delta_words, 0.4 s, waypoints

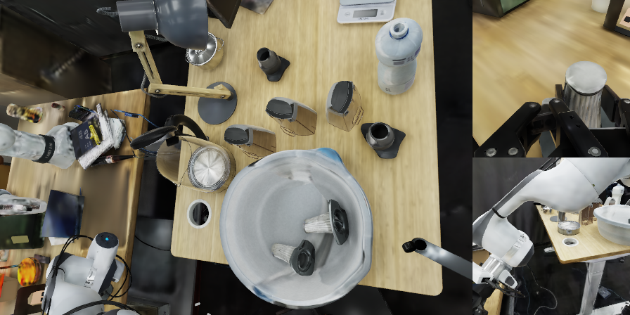R -1038 886 -258, -68 43 -59, -66 1 76, 44. Camera 869, -42 88 20, 90 43 0

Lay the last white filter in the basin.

R right 1 up 55 away 1 tipaway 1 close 17
